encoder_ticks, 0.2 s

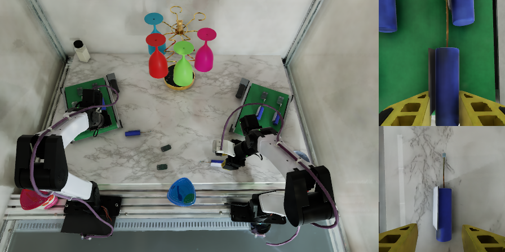R joints 15 74 39 -47 -29 -73, 186 -176 59, 0 49 -87, 100 -1 0, 40. L joints 3 84 45 -26 -8 -18, 326 335 59, 43 14 -89, 35 -93 2, 22. Camera -175 -30 946, 49 0 -87, 4 -100 3
2223,2891,2489,1512,1720,1218,40,2080,3001,2565,1757,1952,1848,22

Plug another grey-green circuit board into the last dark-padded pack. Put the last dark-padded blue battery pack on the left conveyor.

2223,2891,2489,1512,1720,1218,40,2086,3022,2552,1806,1919,1834,0
